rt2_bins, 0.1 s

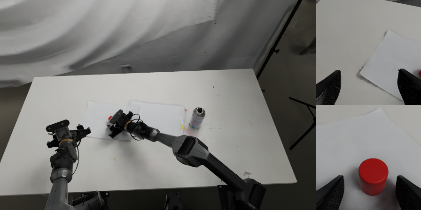R 405 268 21, 50 69 -52, 81 -58 0, 62. L 287 409 180, 74 28 -60, 36 -93 0, 68. Camera -84 44 943, 54 -1 -84, -4 -100 -1

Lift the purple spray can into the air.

0 118 117 140 131 125 129 98 128 128 128 128 128 128 81
